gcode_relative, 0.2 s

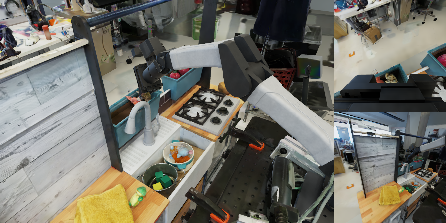R 657 -114 279, 71 -17 -68, -34 -93 -12, 28. Camera 132 436 777, 47 -63 -61, -80 -60 0

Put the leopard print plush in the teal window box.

G91 G1 X-0.5 Y-0.2 Z-0.2 A0.3 B0.4 C0.0 S48.6
